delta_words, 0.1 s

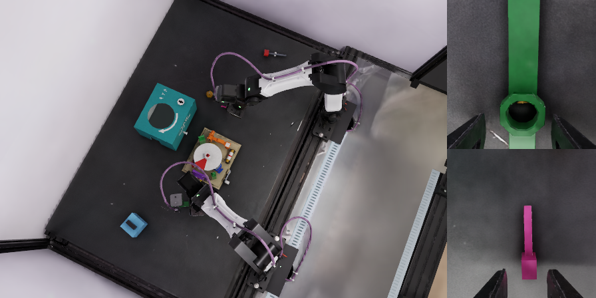R 42 1335 464, -26 96 9, 37 1 93, 25. L -98 1349 98, -24 97 -4, -10 2 100, 42. Camera 1369, 0 98 22, 100 0 0

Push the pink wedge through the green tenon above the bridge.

R left 4 down 17 away 3 ccw 1 tipright 1 close 1 L left 8 down 4 away 2 tipaway 1 tipleft 1 open 1
